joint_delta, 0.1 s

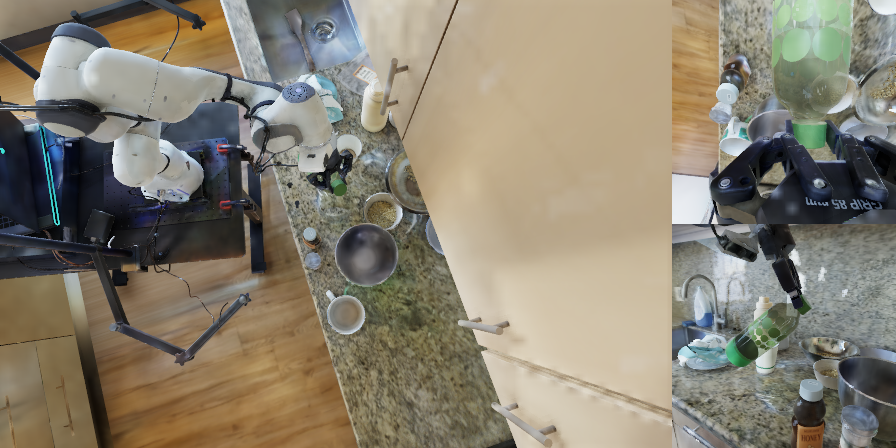R joints -7 -7 -6 -132 -29 138 69, 532 -175 270, 19 -37 -91, 88 47 -1, 40. Camera 505 -485 1372, 1 18 -98, 99 -12 -1

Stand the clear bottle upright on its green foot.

R476417535478336477615460
